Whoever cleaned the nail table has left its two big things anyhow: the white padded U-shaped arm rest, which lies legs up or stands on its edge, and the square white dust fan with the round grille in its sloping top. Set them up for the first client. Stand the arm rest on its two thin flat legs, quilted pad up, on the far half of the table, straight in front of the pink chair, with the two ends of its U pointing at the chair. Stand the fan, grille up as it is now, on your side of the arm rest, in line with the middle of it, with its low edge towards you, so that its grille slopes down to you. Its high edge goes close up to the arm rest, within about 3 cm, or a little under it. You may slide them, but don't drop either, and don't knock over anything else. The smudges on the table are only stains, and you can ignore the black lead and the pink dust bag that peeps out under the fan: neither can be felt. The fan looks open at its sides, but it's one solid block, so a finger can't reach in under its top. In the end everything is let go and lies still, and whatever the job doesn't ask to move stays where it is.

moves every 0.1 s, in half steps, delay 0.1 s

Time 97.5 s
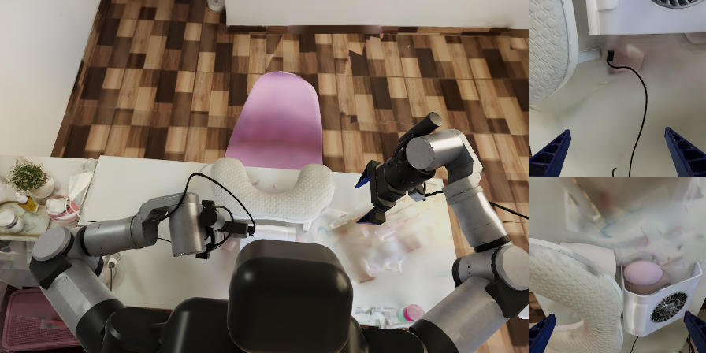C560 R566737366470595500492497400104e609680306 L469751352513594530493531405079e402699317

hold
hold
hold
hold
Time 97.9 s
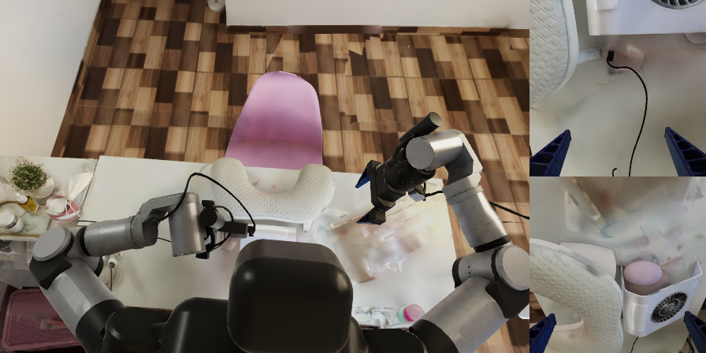C560 R566737366470595500492497400104e609680306 L469751352513594530493531405079e402699317

done
